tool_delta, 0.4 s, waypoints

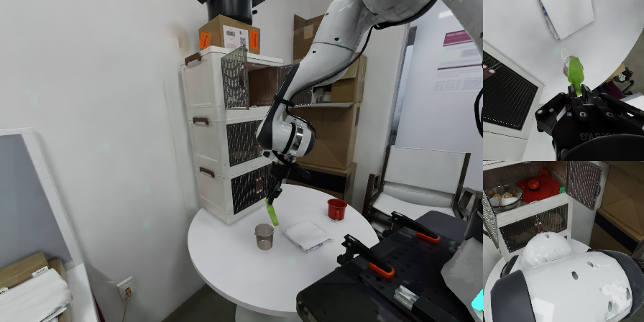R 88 379 652, -33 94 -2, 4 -1 -100, 22. Camera 594, -2 30 96, 100 6 0

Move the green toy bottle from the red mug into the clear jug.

R481493507502495501478
